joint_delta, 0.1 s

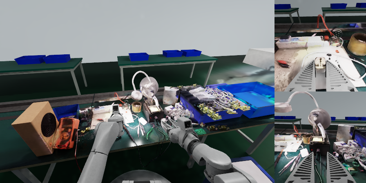R joints -104 -7 -2 -139 2 -34 9, 369 -150 116, 91 24 -34, 25 -97 0, 39. L joints 69 -5 10 -106 -13 52 31, 507 175 21, 79 16 -59, 19 -98 -1, 33. Base. Camera -120 24 614, 86 0 -50, 0 -100 0

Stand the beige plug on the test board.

R500500500500500500500499 L501501501504500493500490 B500500500
